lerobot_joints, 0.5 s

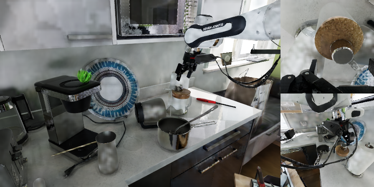R joints -20 2 -22 -100 6 117 -16, 492 -411 285, 23 -12 -96, 47 88 0, 87. Camera 321 526 559, 40 -84 -37, -90 -43 -1
{"j1.pos": -19.6, "j2.pos": 1.7, "j3.pos": -22.2, "j4.pos": -100.4, "j5.pos": 5.6, "j6.pos": 117.3, "j7.pos": -16.4, "grip.pos": 100}

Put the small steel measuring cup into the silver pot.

{"j1.pos": -19.4, "j2.pos": 3.6, "j3.pos": -21.8, "j4.pos": -102.5, "j5.pos": 6.5, "j6.pos": 121.1, "j7.pos": -16.3, "grip.pos": 100}
